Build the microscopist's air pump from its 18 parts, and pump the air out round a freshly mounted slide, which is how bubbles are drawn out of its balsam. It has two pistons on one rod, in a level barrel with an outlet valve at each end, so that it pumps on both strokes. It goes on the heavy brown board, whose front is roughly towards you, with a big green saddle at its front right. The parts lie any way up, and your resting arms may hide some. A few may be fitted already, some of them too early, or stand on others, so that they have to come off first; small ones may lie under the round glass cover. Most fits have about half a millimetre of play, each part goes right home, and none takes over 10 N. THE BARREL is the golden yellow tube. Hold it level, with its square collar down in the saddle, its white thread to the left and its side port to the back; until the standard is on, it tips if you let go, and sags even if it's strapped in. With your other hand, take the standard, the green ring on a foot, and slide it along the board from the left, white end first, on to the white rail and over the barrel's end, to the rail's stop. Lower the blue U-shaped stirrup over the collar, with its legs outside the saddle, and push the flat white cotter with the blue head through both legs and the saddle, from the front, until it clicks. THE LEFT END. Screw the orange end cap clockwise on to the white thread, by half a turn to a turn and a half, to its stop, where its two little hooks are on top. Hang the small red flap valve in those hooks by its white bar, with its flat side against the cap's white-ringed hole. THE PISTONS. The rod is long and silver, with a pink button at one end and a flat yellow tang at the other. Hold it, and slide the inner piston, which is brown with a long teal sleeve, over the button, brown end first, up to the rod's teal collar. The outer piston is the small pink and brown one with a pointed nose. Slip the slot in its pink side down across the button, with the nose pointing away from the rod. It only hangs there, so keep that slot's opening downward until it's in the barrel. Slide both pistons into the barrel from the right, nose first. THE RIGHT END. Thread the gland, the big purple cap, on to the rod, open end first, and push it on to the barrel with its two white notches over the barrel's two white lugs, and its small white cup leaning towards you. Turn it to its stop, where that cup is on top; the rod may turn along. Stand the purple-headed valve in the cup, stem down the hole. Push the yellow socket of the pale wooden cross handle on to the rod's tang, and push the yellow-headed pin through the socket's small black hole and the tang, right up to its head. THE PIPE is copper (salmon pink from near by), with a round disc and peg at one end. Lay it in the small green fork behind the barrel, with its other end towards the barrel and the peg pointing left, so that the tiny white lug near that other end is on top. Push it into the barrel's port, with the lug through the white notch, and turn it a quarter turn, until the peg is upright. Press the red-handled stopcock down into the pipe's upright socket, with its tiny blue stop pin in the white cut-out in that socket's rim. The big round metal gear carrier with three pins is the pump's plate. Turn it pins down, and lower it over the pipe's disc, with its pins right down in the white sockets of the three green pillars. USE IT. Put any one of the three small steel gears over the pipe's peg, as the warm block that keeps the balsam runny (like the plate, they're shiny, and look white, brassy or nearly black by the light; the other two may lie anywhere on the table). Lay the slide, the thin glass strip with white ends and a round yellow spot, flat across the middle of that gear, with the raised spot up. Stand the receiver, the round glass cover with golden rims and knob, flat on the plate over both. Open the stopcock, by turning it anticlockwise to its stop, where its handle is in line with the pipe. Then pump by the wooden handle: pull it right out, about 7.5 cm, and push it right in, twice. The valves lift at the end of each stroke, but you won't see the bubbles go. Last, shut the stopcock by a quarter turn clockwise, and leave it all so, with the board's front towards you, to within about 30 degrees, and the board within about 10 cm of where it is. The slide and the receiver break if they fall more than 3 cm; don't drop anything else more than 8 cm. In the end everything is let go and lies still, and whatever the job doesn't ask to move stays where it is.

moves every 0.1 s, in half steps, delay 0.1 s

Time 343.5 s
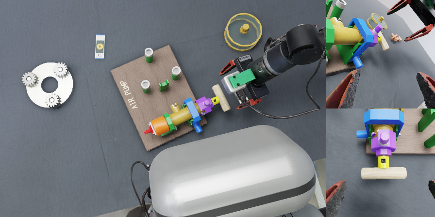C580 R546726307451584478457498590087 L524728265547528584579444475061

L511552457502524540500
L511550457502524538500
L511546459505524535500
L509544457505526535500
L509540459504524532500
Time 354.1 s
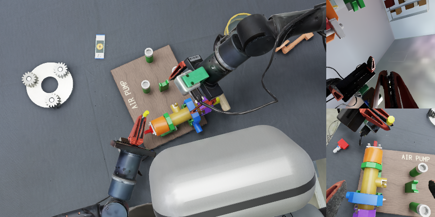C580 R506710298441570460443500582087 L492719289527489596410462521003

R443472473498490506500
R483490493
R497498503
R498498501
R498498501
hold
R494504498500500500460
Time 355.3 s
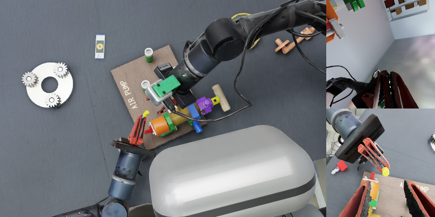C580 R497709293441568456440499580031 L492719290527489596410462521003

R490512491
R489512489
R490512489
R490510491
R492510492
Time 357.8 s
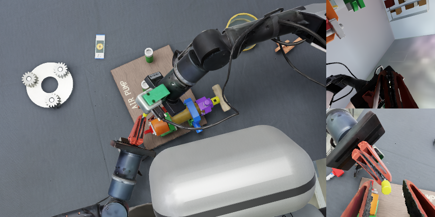C580 R492715290441568456440499580031 L492719290527489596410462521003

R499502496
hold
R501500498500500500469
R500500500500500500469
R500500500500500500484
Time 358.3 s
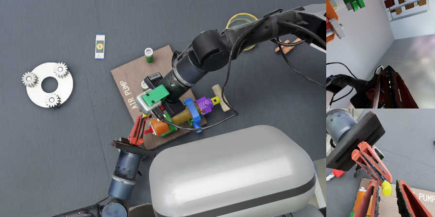C580 R492715290441568456440500580009 L491719290527489596410462521003

R500500500500500500492
R500500500500500500492
R500500500500500500492
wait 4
L500500500500500500520
L500500500500500500520
L500500500500500500513
hold
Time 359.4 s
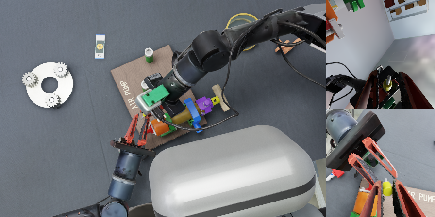C580 R492715290441568456440500580009 L491719290527489596410462521021

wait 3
L499500489
L497502481
L494504476
L495506474
L496506476
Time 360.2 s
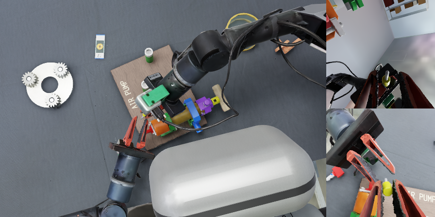C580 R492715290441568456440500580009 L490719287526488596410461520021

L497504479
L499502481
L495478478
L493454473
L493468480
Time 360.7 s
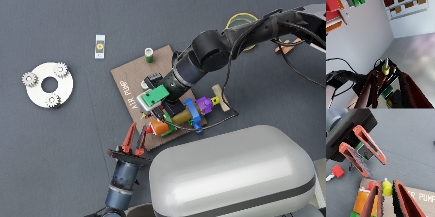C580 R492715290441568456440500580009 L490715283527488596410462521021

L494492490
L497502495
L499502498
hold
L499502496
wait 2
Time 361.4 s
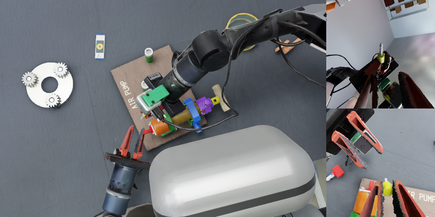C580 R492715290441568456440500580009 L489714281527489596410462521021

hold
hold
R512502503502500494492
R545504510507502483492
R589508522514506471492
R625504537522508462492
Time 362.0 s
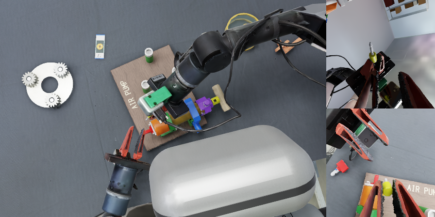C580 R500717290449576459441504581009 L489714281527489596410462521021

R645500553530514458492
R650492558532520459492
R641486554532520465492
R614482547528518472492
R573486530517512484492
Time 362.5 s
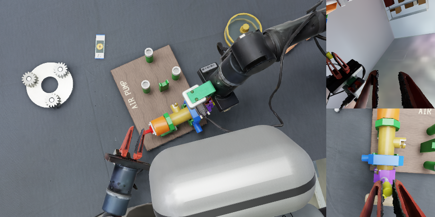C580 R533716301475596486454501589009 L489714281527489596410462521021

R531492514508506494492
R511496507
R505498503
R503498503
R503498503
R503498503
R503498503
hold
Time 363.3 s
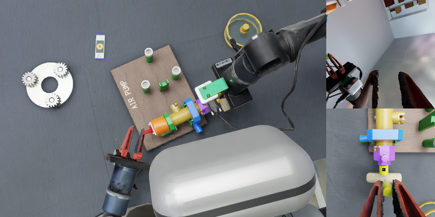C580 R537715303477597490457499590009 L489714281527489596410462521021

hold
R500526500
R498576499
R502594494496498499492
R504562486494498498492
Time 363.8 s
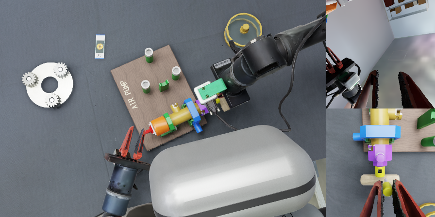C580 R537725303477597491456498590009 L489714281527489596410462521021

R500522492
R498504499
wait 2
R500504500
R500504500504500501492
R501506498
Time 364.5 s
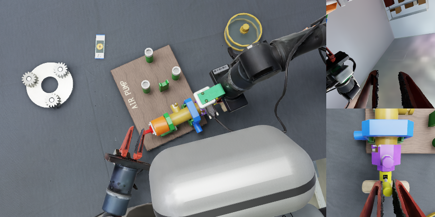C580 R537728303477597491456498590009 L489714281527489596410462521021

R503506495503500503492
R503506495
R505506495503500503492
R503504497
R503504495
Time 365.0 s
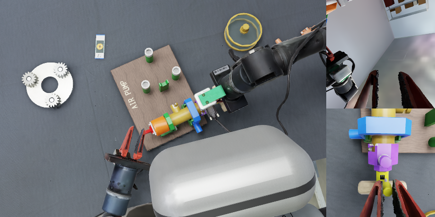C580 R537729303475597494456494589009 L489714281527489596410462521021

R502506499
R502506501
R502506501
R500504500
R501506498
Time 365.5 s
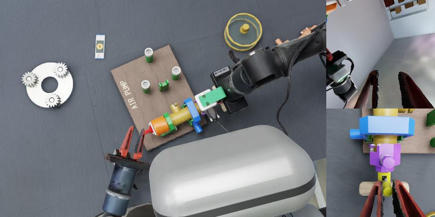C580 R537730302475597494456494590009 L489714281527489596410462521021

R500506500
R499506498
R498506499
R498506499
R500506500
